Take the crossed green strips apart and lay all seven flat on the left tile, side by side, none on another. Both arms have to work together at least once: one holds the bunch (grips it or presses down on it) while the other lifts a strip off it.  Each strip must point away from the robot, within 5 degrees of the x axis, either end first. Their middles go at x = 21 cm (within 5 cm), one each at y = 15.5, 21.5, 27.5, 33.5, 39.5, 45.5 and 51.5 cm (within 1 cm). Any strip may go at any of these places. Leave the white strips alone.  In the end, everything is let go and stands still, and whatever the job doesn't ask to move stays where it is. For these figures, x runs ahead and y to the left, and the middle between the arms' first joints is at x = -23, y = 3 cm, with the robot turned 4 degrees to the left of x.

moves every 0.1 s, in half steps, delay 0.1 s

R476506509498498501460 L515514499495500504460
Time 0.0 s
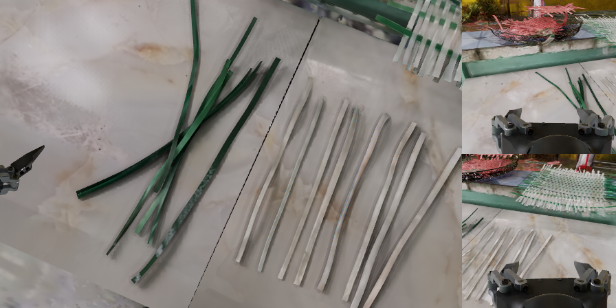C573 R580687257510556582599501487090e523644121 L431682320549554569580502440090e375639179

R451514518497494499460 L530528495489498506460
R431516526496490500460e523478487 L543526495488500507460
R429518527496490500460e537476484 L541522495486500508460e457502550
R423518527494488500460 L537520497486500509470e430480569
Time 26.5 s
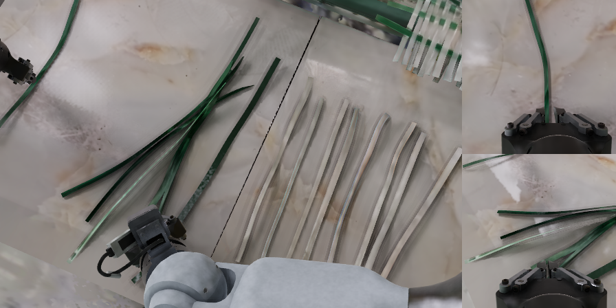C573 R462736296471583548585499553005e572648250 L416730356508598517586502450016e367592296

L552486468496504501507e522476519
L554498461495506504507
L558502455494508502505
L558502455494508502500
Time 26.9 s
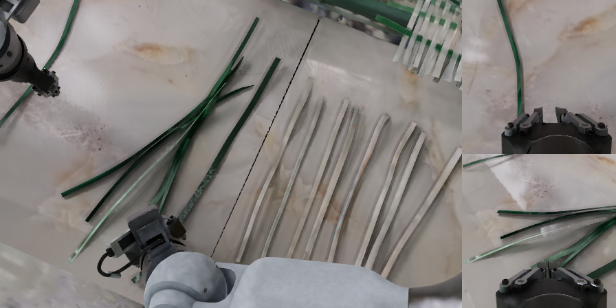C573 R462736296471583548585499553005e572648250 L427727349507599514585501447022e371589299

L560502454495506504500e548482536
L562500455495508504500e555478539
L556500455493510505500
L556502455493508505500
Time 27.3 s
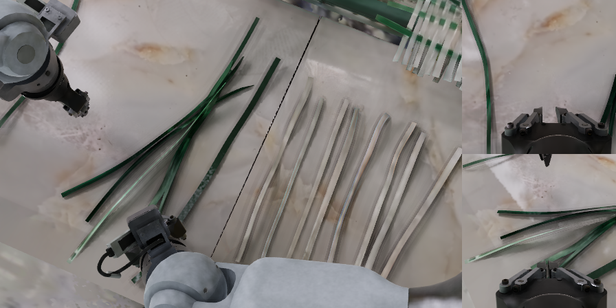C573 R462736296471583548585499553005e572648250 L439727340505599510582501443022e379586305

L558502457495506504500
L560502456495508504500
L560502454493508505500e568486532
L558502457494506502500e571484531
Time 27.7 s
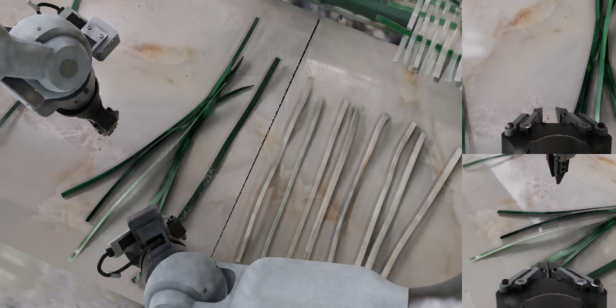C573 R462736296471583548585499553005e572648250 L451728332503600505580501440022e388585311

L530502478
L520504480497504503500
L526506478
L534504477
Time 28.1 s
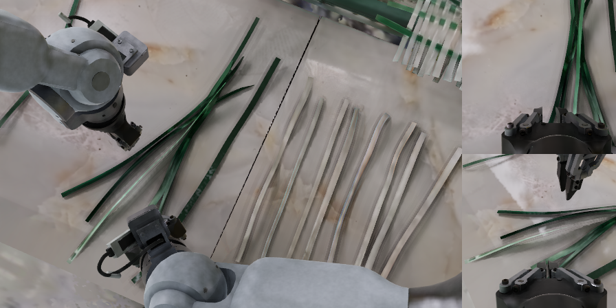C573 R462736296471583548585499553005e572648250 L458728326501600503578501437022e398583315

L526504479499502503500e544492514
L521504481e545488511
L510502492
L506502493
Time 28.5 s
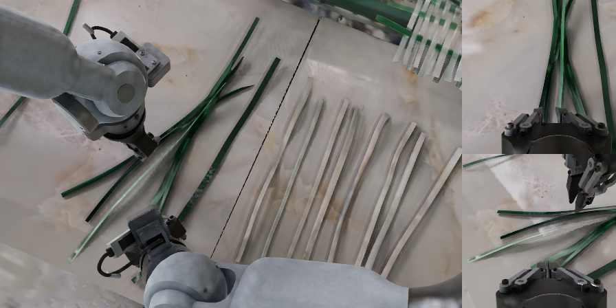C573 R462736296471583548585499553005e572648250 L464729323500600502577501436022e406583317

L510502492498500501500
L511502489e526492505
L510502492e527490505
L507502495
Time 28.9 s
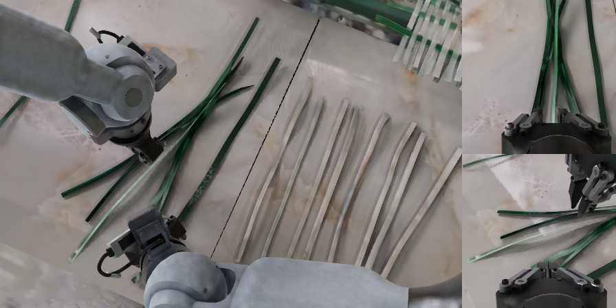C573 R462736296471583548585499553005e572648250 L466729321500600501577501436022e409582318

L508502493498502501500
L504502494
hold
Le509496501
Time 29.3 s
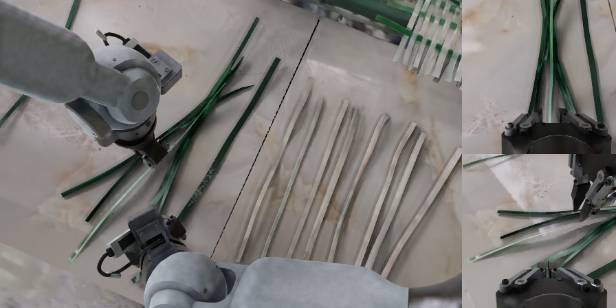C573 R462736296471583548585499553005e572648250 L467729320500600501576501435022e412581318

Le509496501
hold
hold
hold
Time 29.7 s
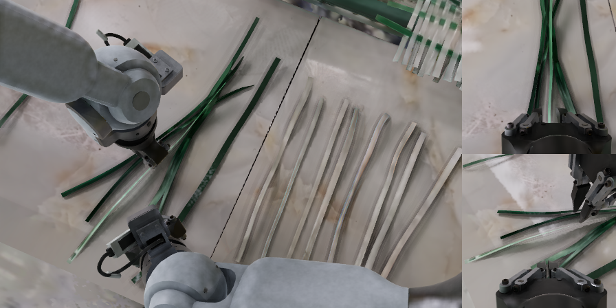C573 R462736296471583548585499553005e572648250 L467729320500600500576500435022e413581319

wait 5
L500512496
L499520492502502499500
L495524487
L495520487
L498518490
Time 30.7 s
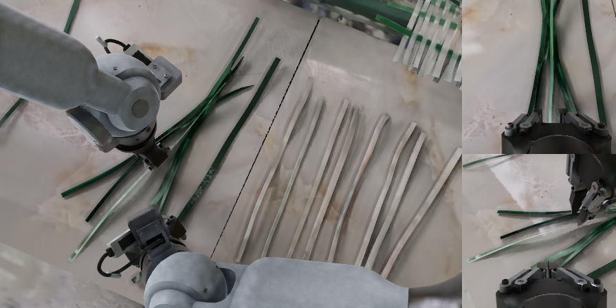C573 R462736296471583548585499553005e572648250 L467732319500600502576501435022e413583319

L500516494
L499514496
L499514496e514504503
L499514498e516504503
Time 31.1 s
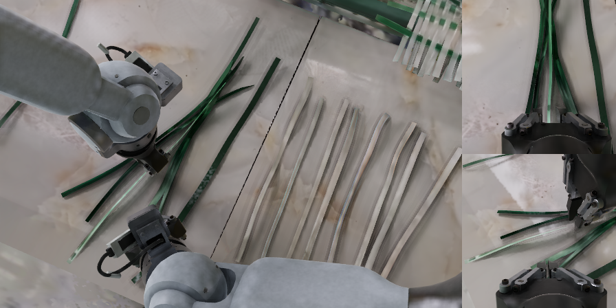C573 R462736296471583548585499553005e572648250 L467735318500600502576501435022e415585319

L497510499499502503478
L497508499498500501478
L499504496500500500486
L497502497
